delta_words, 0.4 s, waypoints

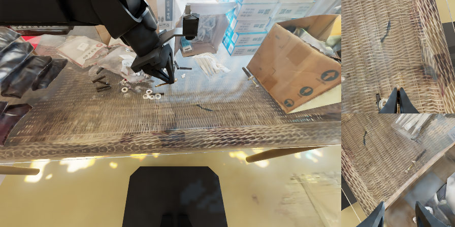R 373 100 267, -43 88 20, 49 4 87, 35. L -1 212 226, 48 87 -10, -16 -2 -99, 3. Base. Camera 332, 0 86 50, 100 0 0

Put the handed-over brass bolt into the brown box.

R left 109 down 1 near 22 tipaway 8 ccw 7 tipleft 20 open 1 L right 31 up 54 near 2 tipnear 5 cw 1 tipright 25 close 3 B500500500
